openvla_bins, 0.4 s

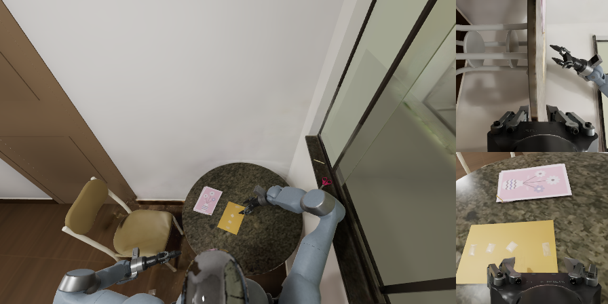R 87 355 1289, -58 43 69, 39 -60 70, 78. L -273 566 1141, 94 -16 29, 9 -70 -71, 28. Camera 1224, -2 -68 -74

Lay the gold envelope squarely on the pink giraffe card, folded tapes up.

126 145 135 129 128 131 195 128 128 128 128 128 128 67
